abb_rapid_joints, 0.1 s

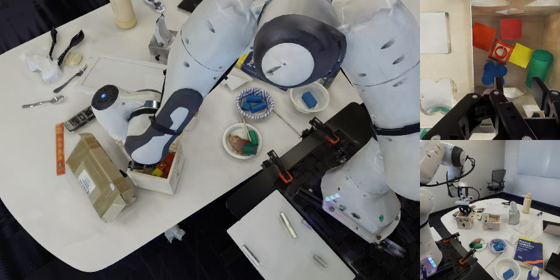R joints 25 48 14 -103 -18 142 12, 471 385 108, -10 -8 -99, -61 79 0, 39. Camera 60 470 978, 35 -30 -89, -63 -78 1
MoveAbsJ [25.2,48.5,14.2,-102.6,-18.4,142.0,12.5], vmax, fine, tool0;
g_MoveTo 38.6;

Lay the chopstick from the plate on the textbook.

MoveAbsJ [23.4,40.5,16.5,-106.0,-16.4,137.2,11.2], vmax, fine, tool0;
g_MoveTo 38.9;
